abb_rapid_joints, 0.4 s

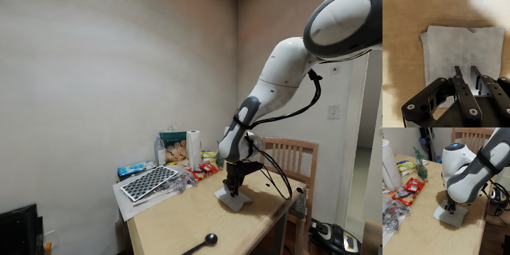R joints 13 25 -16 -129 15 153 -7, 529 -39 33, -1 0 -100, 10 99 0, 21. Camera 166 473 465, 80 -58 -14, -59 -81 -5
MoveAbsJ [12.8,25.2,-15.5,-129.5,14.6,152.5,-7.4], vmax, fine, tool0;
g_MoveTo 21.2;

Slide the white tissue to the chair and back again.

MoveAbsJ [0.4,29.1,-15.7,-124.3,16.1,152.0,-20.4], vmax, fine, tool0;
g_MoveTo 21.8;
